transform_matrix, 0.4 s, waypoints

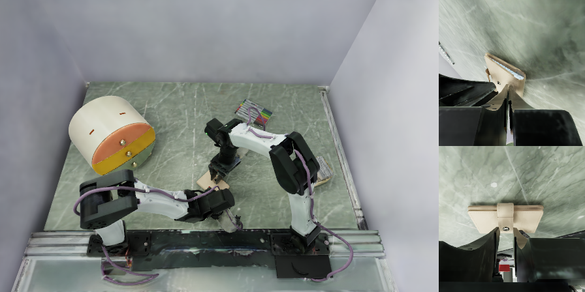R 232 -21 37, -14 9 -99, -67 -74 3, 19. L 178 -14 27, 49 -40 -78, -57 53 -63, 0. Camera -180 10 948, 52 -4 -85, -1 -100 4
right matrix: 0.730 -0.669 -0.139 0.232 -0.664 -0.742 0.092 -0.021 -0.164 0.025 -0.986 0.037; gripper: 0.019
left matrix: -0.661 -0.570 0.488 0.178 -0.750 0.528 -0.399 -0.014 -0.030 -0.629 -0.777 0.027; gripper: 0.000

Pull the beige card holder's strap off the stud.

right matrix: 0.736 -0.660 -0.149 0.231 -0.652 -0.751 0.106 -0.019 -0.182 0.019 -0.983 0.047; gripper: 0.007
left matrix: -0.678 -0.593 0.434 0.169 -0.735 0.557 -0.387 -0.009 -0.012 -0.581 -0.813 0.016
